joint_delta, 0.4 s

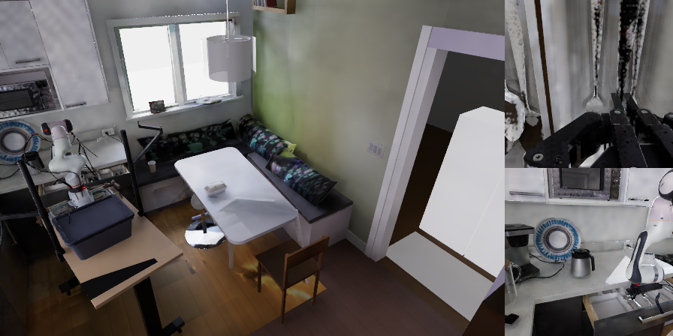R joints -14 35 5 -148 15 192 -13, 420 -88 -103, 13 -3 -99, 21 98 0, 8. Camera -2509 386 1583, 63 -58 -52, -68 -73 0

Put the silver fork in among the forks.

R453590535522482611489514
